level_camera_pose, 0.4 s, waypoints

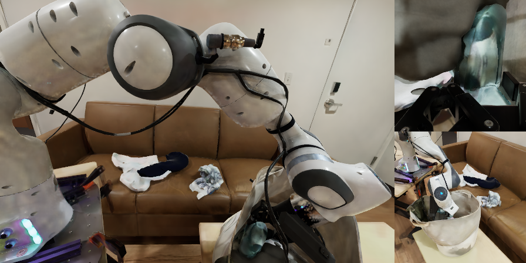R 231 470 366, -45 85 29, -77 -53 37, 61. Camera 722, 3 36 93, 100 -7 0
R558617341455585529423447537061

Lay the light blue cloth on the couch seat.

R558618341457585528422448536002
